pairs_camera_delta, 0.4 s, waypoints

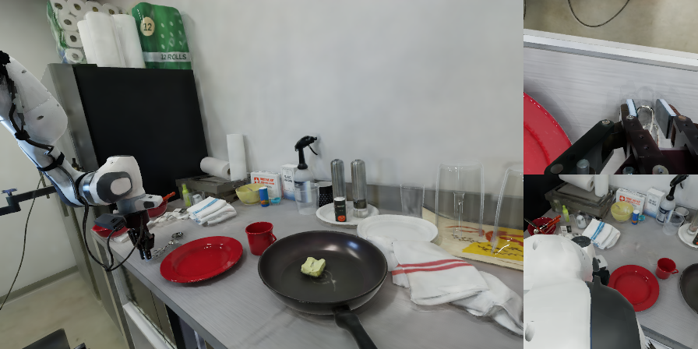R -391 275 868, 14 97 20, -80 -1 60, 23. Camera 426, -14 -97 -22

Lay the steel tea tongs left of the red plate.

position x=+5 y=+0 z=+1 rotation rx=+1.1 ry=+0.7 rz=+0.6 grip=-23
